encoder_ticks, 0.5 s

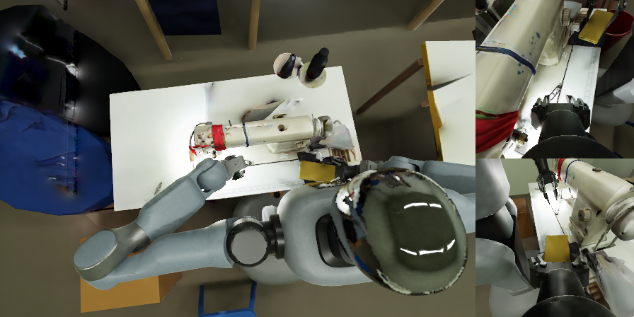R joints -71 -2 -15 137 33 -10 -9, 181 -114 58, 17 64 -75, 96 -26 0, 76. L joints 141 -3 -76 -139 -33 40 21, 248 193 64, 21 -34 -92, -95 -28 -11, 47. Camera 75 217 1136, 18 -1 -98, -12 -99 -1
1235,2025,1875,3609,2423,1937,1950,76,3653,2019,1184,467,1678,2500,2289,47

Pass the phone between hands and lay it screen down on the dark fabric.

1229,2062,1869,3585,2396,1930,1943,36,3685,2118,1211,507,1611,2474,2178,47
